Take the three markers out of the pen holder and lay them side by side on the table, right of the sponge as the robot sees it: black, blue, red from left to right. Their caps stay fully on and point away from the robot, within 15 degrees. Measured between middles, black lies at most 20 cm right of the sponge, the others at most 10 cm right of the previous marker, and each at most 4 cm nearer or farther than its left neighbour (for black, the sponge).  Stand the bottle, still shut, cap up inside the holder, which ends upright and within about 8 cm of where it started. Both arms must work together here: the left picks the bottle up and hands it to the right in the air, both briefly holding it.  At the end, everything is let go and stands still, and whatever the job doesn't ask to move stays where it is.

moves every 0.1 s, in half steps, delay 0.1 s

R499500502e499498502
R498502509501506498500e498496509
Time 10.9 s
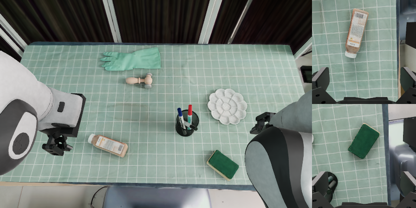C566 R566640276497600499488499401085e555554160 L442637289503600501491502400085e430554170

R494506521502514497500e496492518
R489510530501520496500e494486531
R485512539501526496500e493482541
R481514546504530495500e491482547
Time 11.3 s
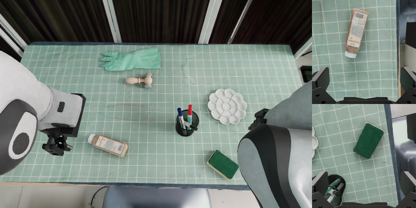C566 R564641282500600501473501404085e554552164 L442637289503600501491502400085e430554170

R476518550504532495500e492482549
R470522550504534495500e491482554
R465524557504538498500e491484559
R460526557506540499500e490486561
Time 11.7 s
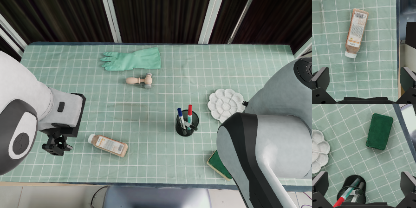C566 R559645291503600503452504412085e553549173 L442637289503600501491502400085e430554170

R455532556507540501500e492488562
R451534556507540501500e493490563
R446536552506538505500e496492563
R445536551505538507500e496494563
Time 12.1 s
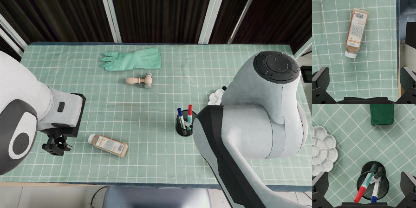C566 R549651302503600507428508431085e552547185 L442637289503600501491502400085e430554170

R443534547505536507500e496498560
R442534541505534507500e497500556
R444530535505532509500e499500550
R451528530503528510500e501502544
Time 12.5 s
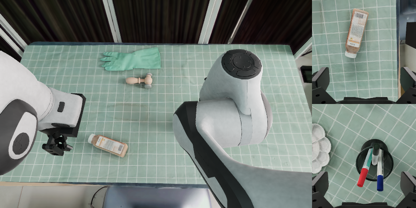C566 R536659312500599511411505455085e551546198 L442637289503600501491502400085e430554170

R457524525501524508500e500502538
R461520520502520507500e500502533
R472514513503514505500e499502520
R485508506500508503500e500502510
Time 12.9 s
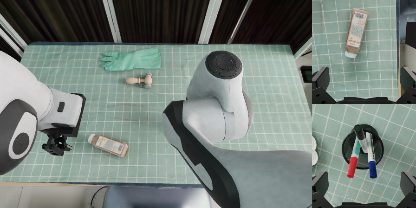C566 R529663315497599513405501468085e551547204 L442637289503600501491502400085e430554170

R493504502e501500506
hold
hold
hold
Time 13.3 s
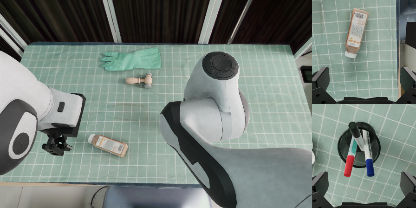C566 R528664316496599513404500471085e551547205 L442637289503600501491502400085e430554170

hold
R498510503508496503491
R497520508515492507491
R494538508524484511478
R494546508530480514484
R491548511533480516471
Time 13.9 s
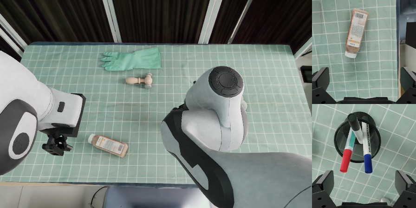C566 R526670318487595527408499461063e551547208 L442637289503600501491502400085e430554170

R491538511526484515480
R495526509518490509484
R494514513515490507476
R498520509513492506485
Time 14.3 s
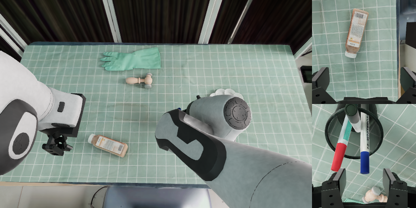C566 R525676319478590538412499453044e551549214 L442637289503600501491502400085e430554170

R498522509512492507486
R497522510513492506495
R497512508512496504500
R492526514507498501500
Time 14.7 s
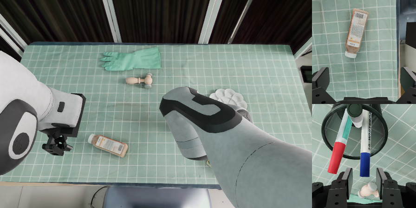C566 R524680321471584545415499448029e550551222 L442637289503600501491502400085e430554170

R487542520503498500500
R488540521
R498522516
R501502506503500500470
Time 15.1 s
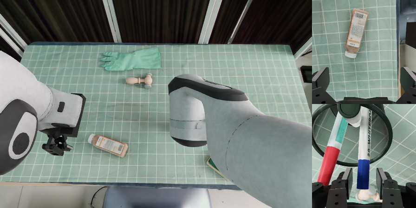C566 R522687325471584546415499447029e550554230 L442637289503600501491502400085e430554170

R498500499501500498470
R501502498501500498474
R504502501501500498483
R502502501500500500485
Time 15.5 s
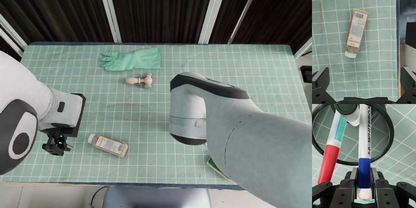C566 R522687325471584547415500447015e550555231 L442637289503600501491502400085e430554170

R502502501500500500485
R497482508498500499485
R490464515
R485438526
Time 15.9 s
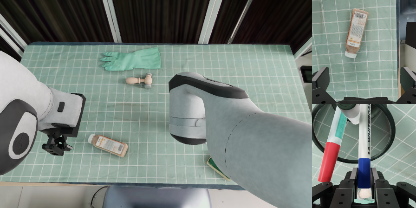C566 R521685326471584546415500447015e550554230 L442637289503600501491502400085e430554170

R486448517
R487442520
R490460515
R483434528
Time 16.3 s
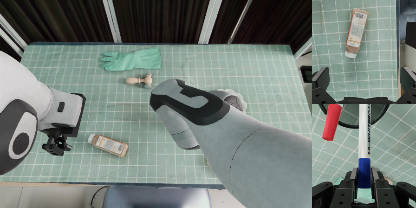C566 R517672332471584546415500447014e550551222 L442637289503600501491502400085e430554170

R477418533
R480420532
R485442522
R498484509
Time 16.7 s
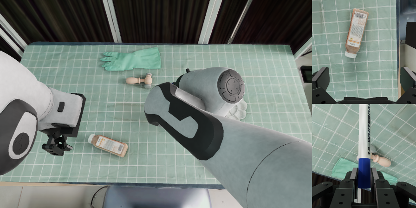C566 R513658338471584546415500447014e551549216 L442637289503600501491502400085e430554170

R499496504
hold
hold
hold
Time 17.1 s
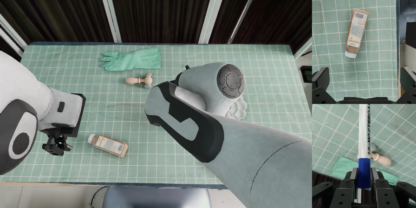C566 R513658339471584546415500447014e551549216 L442637289503600501491502400085e430554170

hold
R515496491497502500490
R530494485494504498490
R552492473485506496490
R560490469484508495490
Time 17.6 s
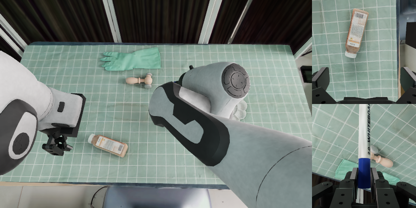C566 R519657336473586543414498449014e552548213 L442637289503600501491502400085e430554170

R566488468482508494490
R563490468484510495490
R562492467482510494490
R563490468482508494490
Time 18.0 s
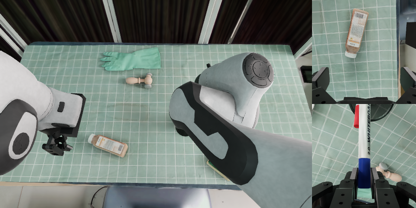C566 R532655330479592534410496456014e554547205 L442637289503600501491502400085e430554170

R562490467482508494490
R562490470484508495490
R562500470484508495490
R563508468482508494490
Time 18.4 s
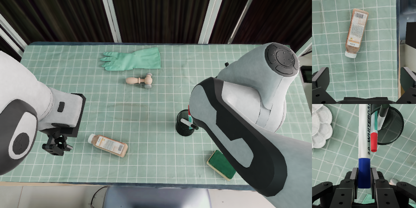C566 R545653323484596523408494462014e555546201 L442637289503600501491502400085e430554170

R559520470484508495490
R555528472484508495490
R551540474485508496490
R550544478487508494490
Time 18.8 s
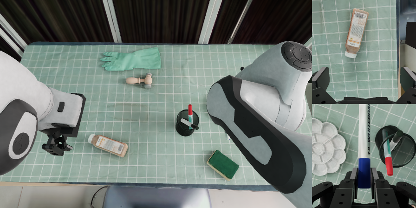C566 R557659317488598513405493468014e556546202 L442637289503600501491502400085e430554170

R550544478487506494490
R549542477487506494490
R550544476487508494490
R551544477488508496490
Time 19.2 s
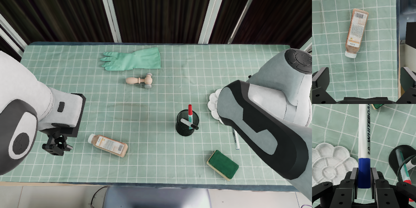C566 R567668312492600504404493474014e558547208 L442637289503600501491502400085e430554170

R549544477487506494490
R550542478487506494490
R550542478487506494490
R550542478487508497490
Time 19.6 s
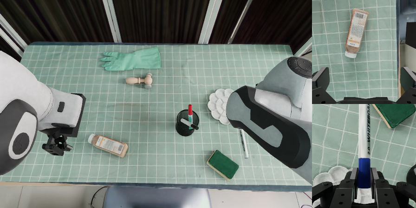C566 R577678307495600495402494479014e562548214 L442637289503600501491502400085e430554170

R551544477485508496490
R550544478487506494490
R549542480487506494490
R549542477488506496490
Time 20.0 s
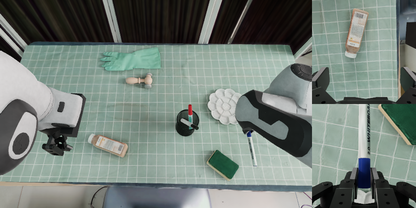C566 R587687302497599485401495485014e566551221 L442637289503600501491502400085e430554170

R550542478487506494490
R551544477487508494490
R549544480485508496490
R546546480485506496490
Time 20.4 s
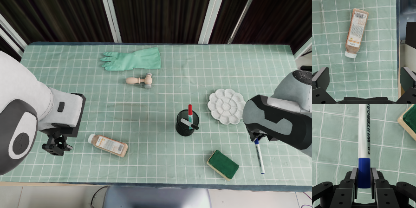C566 R597696297498597476401496491014e570554228 L442637289503600501491502400085e430554170

R527528491490504497490
R518528494491504495490
R516528492490506497490
R520536491488506496490
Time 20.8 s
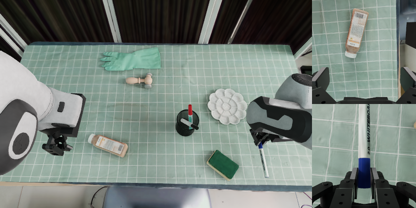C566 R602702294500595469400498495014e573558235 L442637289503600501491502400085e430554170

R515526497492504497490
R507514498
R502512497496502499490
R507520495494502498490
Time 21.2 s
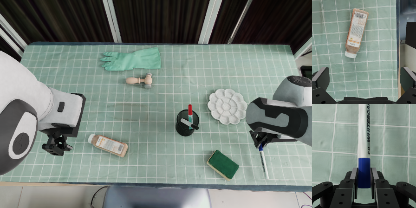C566 R603707294500594466400499497014e575561239 L442637289503600501491502400085e430554170

R507520498494502498490
R506514499
R504510498497502498490
R506512499
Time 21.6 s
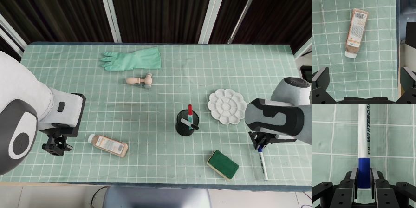C566 R604710293500593463400500498014e576563242 L442637289503600501491502400085e430554170

R503514500
R502508501
hold
hold
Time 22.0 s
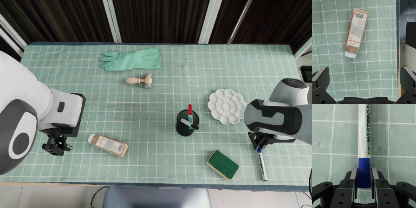C566 R604712293500593463400500498014e577564243 L442637289503600501491502400085e430554170

hold
R503500500500500500520
R502498501500500500520
R501488506500500500519
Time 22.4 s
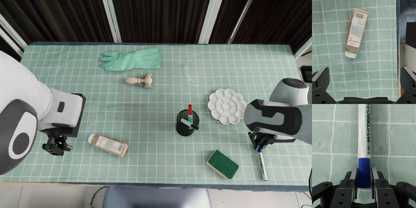C566 R605712293501593463400500499023e576564243 L442637289503600501491502400085e430554170

R498480509500500500511
R480464515497496500500
R464458520497494500500
R446464523497490500500
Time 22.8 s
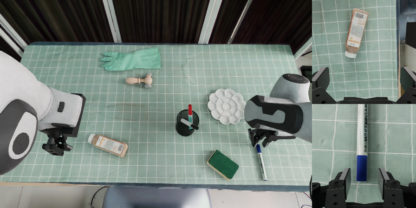C566 R603707296502592462400500497034e575563242 L442637289503600501491502400085e430554170

R441476520497490500500
R439484516496490499500
R441484517496490499500
R441480517497490500500
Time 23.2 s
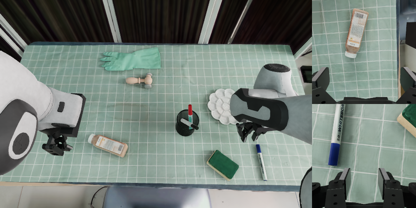C566 R589702301506591460401500487034e570561241 L442637289503600501491502400085e430554170

R442480515497490500500
R443476514497490500500
R442472515496490499500
R438464517497490498500
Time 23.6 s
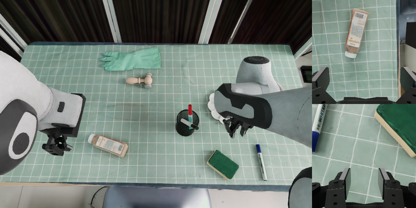C566 R576697304509591459402500479034e565560240 L442637289503600501491502400085e430554170

R435460518497490498500
R425448520496488499500
R419442522496486499500
R413438526496486499500
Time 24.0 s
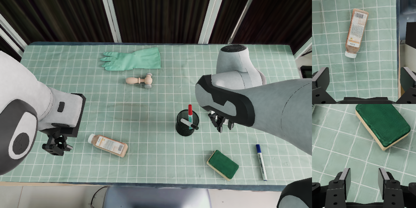C566 R563689308514590458404501471034e561559239 L442637289503600501491502400085e430554170

R413440523496486499500
R415442524493486499500
R415442524493484499500
R416446525494486501500
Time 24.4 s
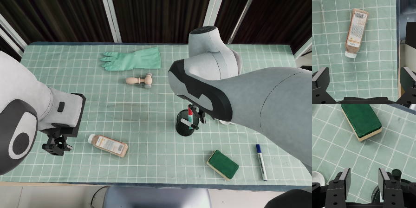C566 R543674314520588457409501458034e555559239 L442637289503600501491502400085e430554170

R420448524496486499500
R445460518496490499500
R464474513496494499500
R489494507
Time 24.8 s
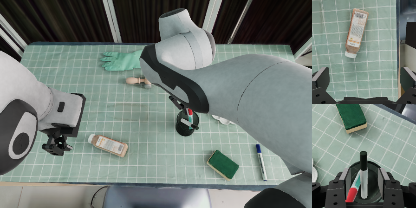C566 R529666317524587457413500451034e551561242 L442637289503600501491502400085e430554170

hold
hold
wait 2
R505516491
R512532484
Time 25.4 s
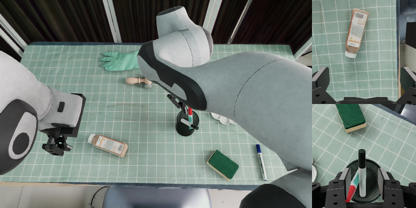C566 R529666318524587456413500451034e551562243 L442637289503600501491502400085e430554170

R519550476
R520552475502498501500
R518552474
R518552474
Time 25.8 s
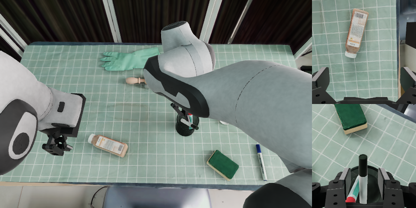C566 R533677312524586456413499451034e552562243 L442637289503600501491502400085e430554170

R516548477
R515544481
R510528487
R506518492
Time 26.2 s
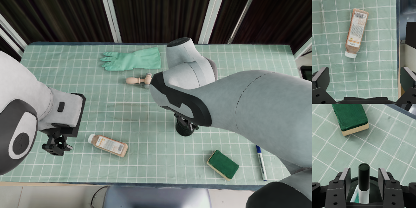C566 R536686308524587456413499451034e553562243 L442637289503600501491502400085e430554170

R501506498501500498466
R500504500501500498466
R498504499500500500470
R500504500500500500479
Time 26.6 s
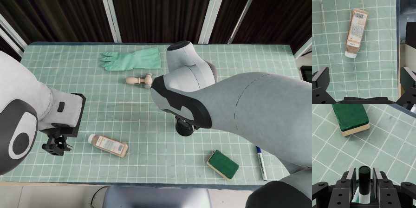C566 R536687308525587456413500450018e553562243 L442637289503600501491502400085e430554170

R500502500500500500485
R500502500500500500485
R506484489500500500485
R512468482
R523430462
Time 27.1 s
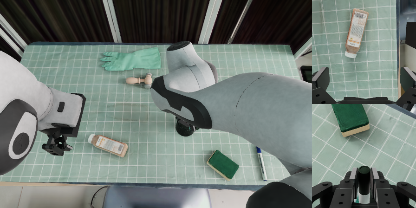C566 R538684306525586456413500450015e553559239 L442637289503600501491502400085e430554170

R527406450
R527398443
R526404444
R521432458
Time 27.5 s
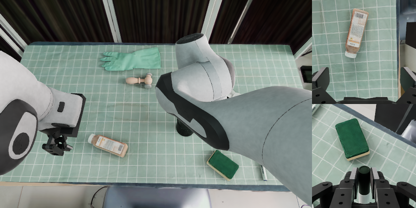C566 R543664296525586457413500450015e554552224 L442637289503600501491502400085e430554170

R516450470
R506480487
R499494494
hold
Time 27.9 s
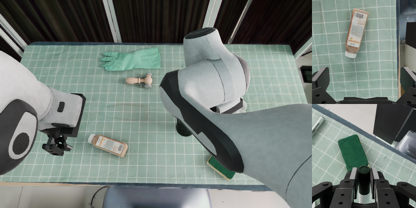C566 R546658292525586457413500450015e554549216 L442637289503600501491502400085e430554170

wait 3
R503502500500494503490
R507502501499490507490
R517506498499480512490
R524506499496470515490
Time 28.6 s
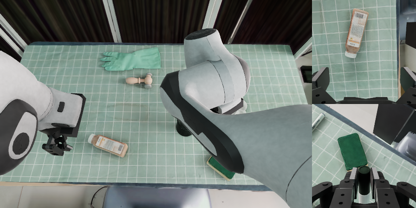C566 R547659293524587458418495443015e554549215 L442637289503600501491502400085e430554170

R527508498496466515490
R526508500496466515490
R527510501498466516490
R528510500496466518490
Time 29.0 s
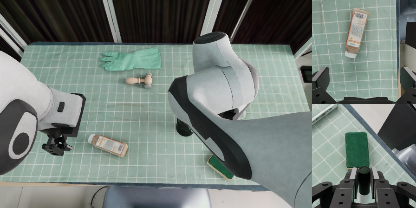C566 R551661293524589461437484424015e554548213 L442637289503600501491502400085e430554170

R527508498495466516490
R526508500495466516490
R526508503498466516490
R528508500498466516490
